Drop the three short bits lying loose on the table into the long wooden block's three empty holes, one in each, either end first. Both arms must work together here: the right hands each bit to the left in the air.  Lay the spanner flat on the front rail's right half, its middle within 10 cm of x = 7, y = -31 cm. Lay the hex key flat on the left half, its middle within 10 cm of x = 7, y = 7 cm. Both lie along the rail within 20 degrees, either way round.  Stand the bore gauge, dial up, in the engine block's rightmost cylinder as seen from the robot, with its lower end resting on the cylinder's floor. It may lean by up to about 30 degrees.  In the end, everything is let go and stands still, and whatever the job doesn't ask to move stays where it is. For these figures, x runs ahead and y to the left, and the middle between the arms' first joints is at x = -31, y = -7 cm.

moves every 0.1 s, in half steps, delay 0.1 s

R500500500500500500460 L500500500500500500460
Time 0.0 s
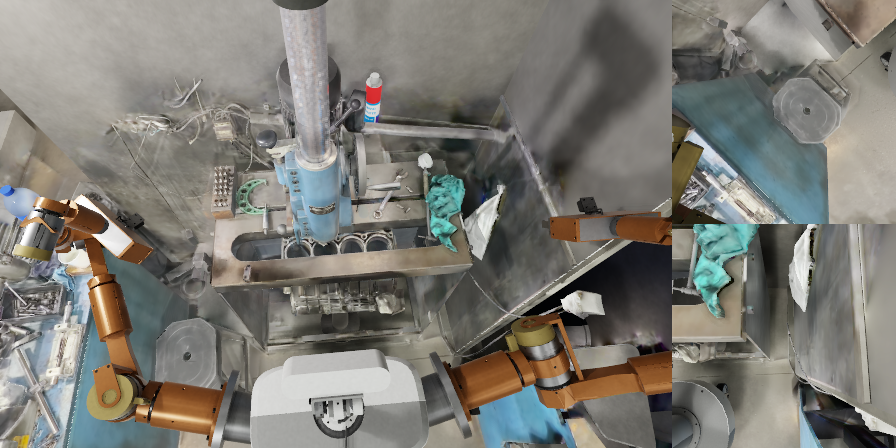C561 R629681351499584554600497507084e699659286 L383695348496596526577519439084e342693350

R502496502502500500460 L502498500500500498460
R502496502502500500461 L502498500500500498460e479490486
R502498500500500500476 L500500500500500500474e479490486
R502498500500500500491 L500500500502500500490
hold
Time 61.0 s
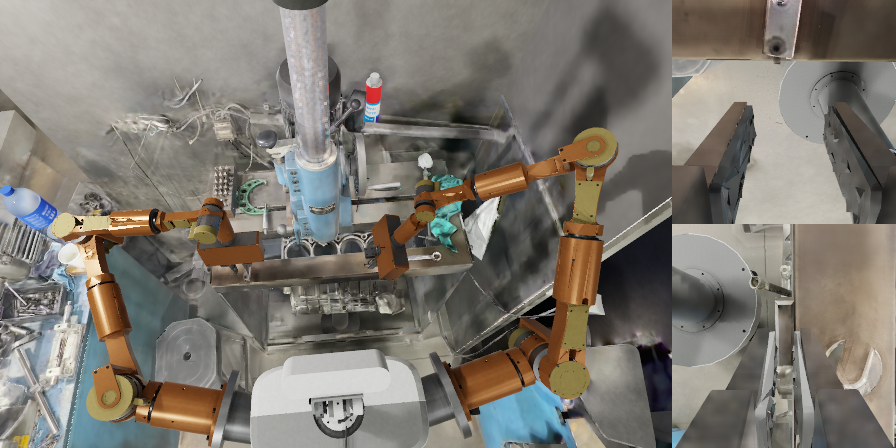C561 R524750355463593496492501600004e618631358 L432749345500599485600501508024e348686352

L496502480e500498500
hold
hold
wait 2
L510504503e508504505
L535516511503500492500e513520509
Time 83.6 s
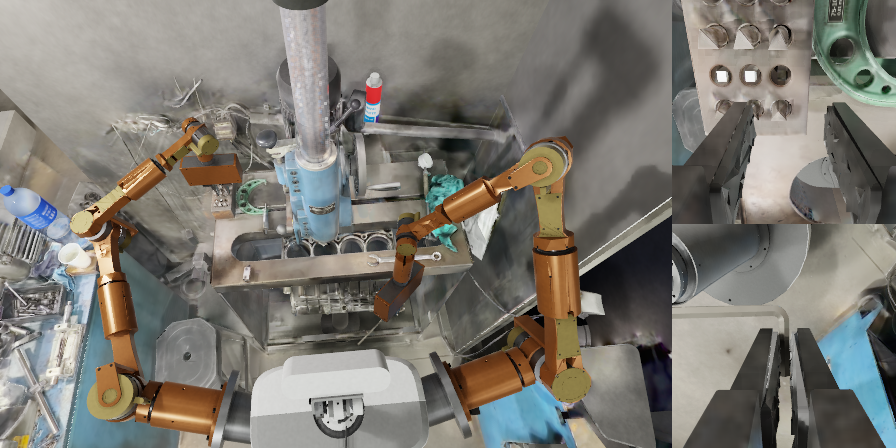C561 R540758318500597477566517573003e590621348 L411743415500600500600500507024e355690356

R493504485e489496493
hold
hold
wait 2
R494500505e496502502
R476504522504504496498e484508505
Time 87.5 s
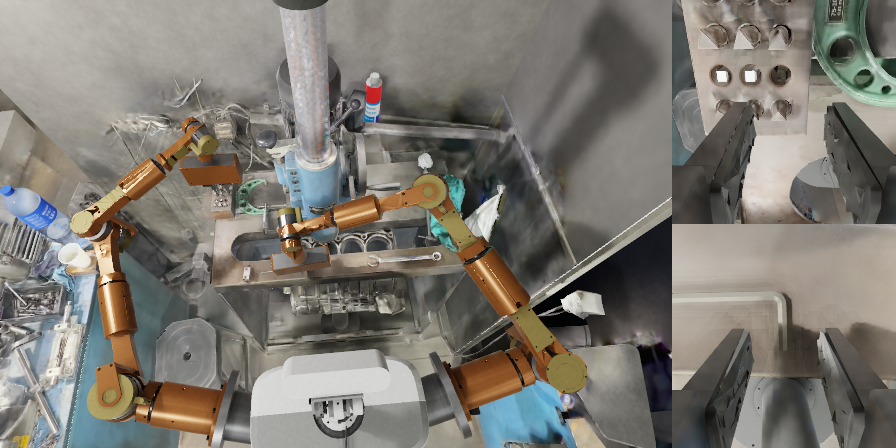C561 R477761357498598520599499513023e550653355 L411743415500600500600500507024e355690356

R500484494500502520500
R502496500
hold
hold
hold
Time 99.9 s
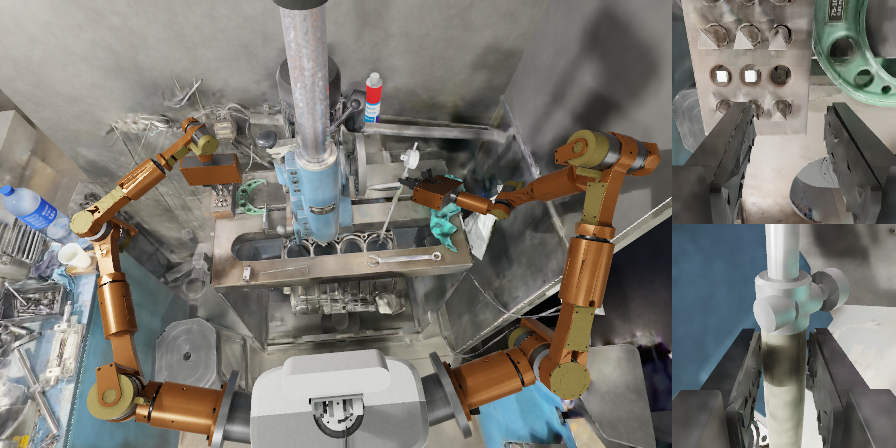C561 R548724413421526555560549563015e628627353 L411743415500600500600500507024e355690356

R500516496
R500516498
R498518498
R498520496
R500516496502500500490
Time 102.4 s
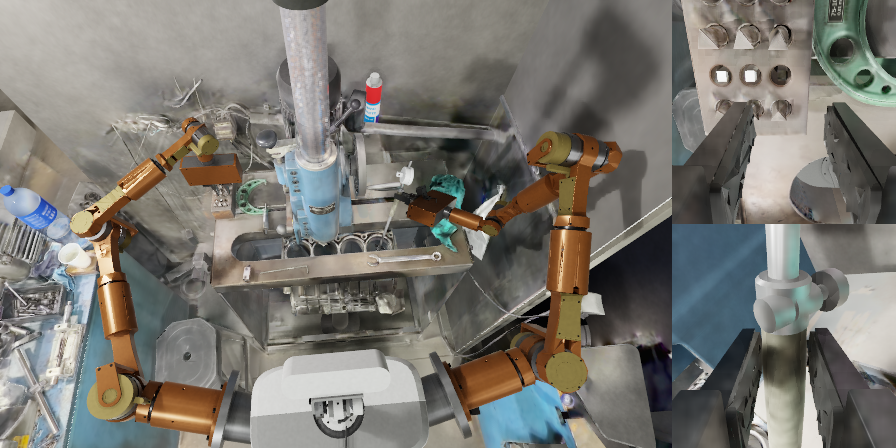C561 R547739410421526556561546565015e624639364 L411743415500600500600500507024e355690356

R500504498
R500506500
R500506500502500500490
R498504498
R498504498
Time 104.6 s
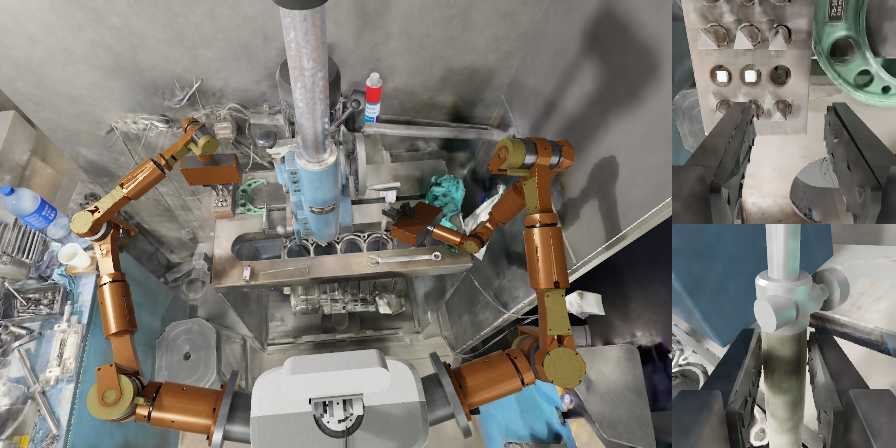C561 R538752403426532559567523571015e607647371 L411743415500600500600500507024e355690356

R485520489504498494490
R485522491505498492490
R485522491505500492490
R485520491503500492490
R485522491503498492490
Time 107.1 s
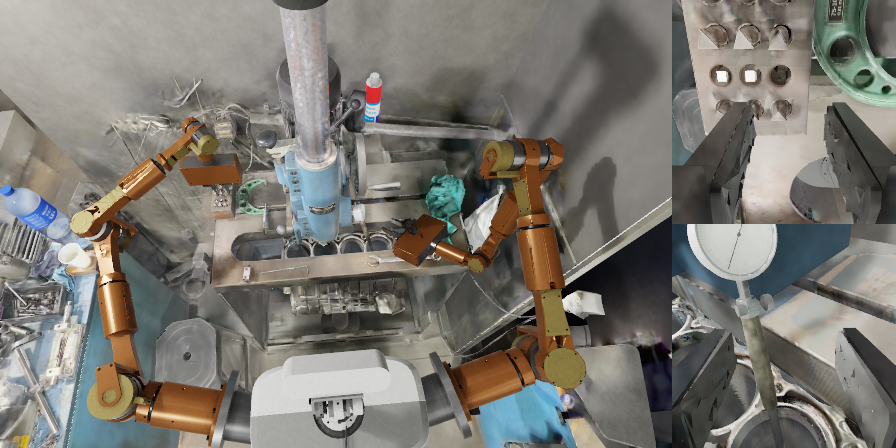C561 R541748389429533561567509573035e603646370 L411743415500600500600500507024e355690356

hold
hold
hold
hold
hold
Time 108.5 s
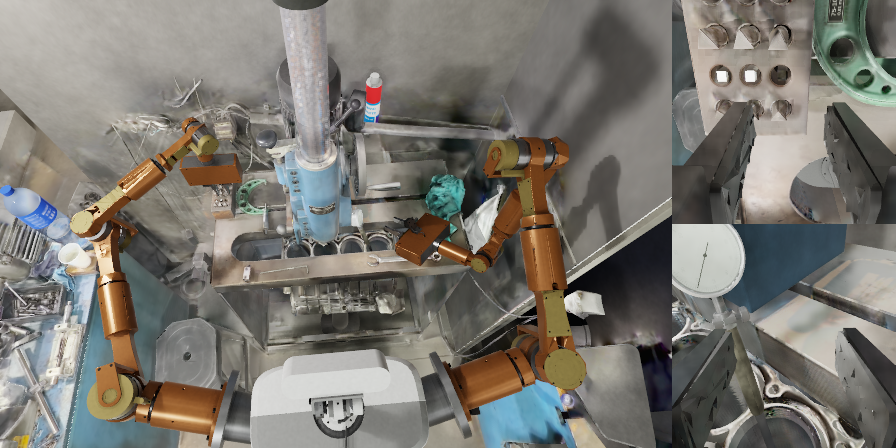C561 R541748389429534561567509573035e605644369 L411743415500600500600500507024e355690356

done
